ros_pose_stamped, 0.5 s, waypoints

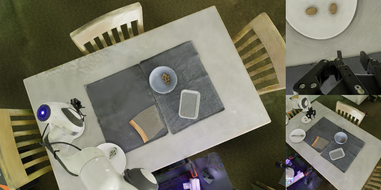R 654 298 60, 0 -20 -98, 98 -19 4, 40. Camera 451 32 1294, 13 -5 -99, -38 -93 0
pose: {position: {x: 0.6536, y: 0.2977, z: 0.0597}, orientation: {x: 0.769, y: 0.630, z: -0.065, w: 0.079}}
gripper: {position: 0.0404}

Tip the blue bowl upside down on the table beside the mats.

pose: {position: {x: 0.6087, y: 0.0678, z: 0.0932}, orientation: {x: 0.785, y: 0.545, z: -0.218, w: 0.198}}
gripper: {position: 0.0398}
